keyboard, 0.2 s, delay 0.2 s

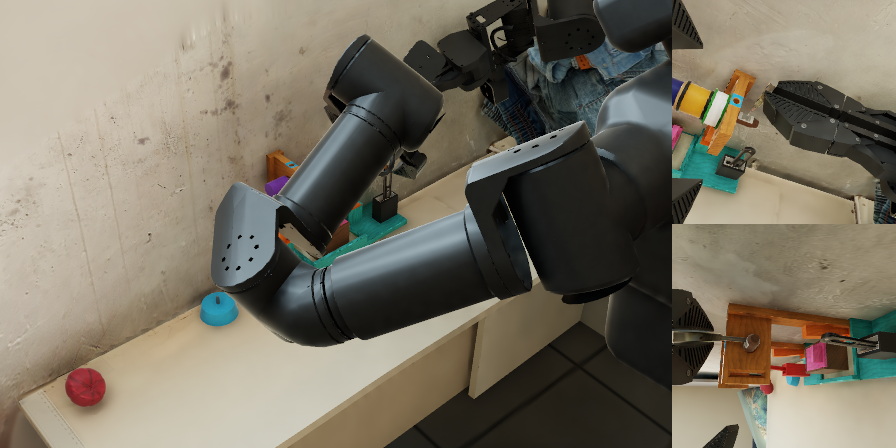R 77 670 1166, -86 35 -38, 44 10 -89, 10. L 47 698 1099, -14 67 73, 78 52 -33, 108. Camera 904, 0 61 79, 100 0 0

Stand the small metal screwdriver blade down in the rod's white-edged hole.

R> a1 f7 x10 L> x1
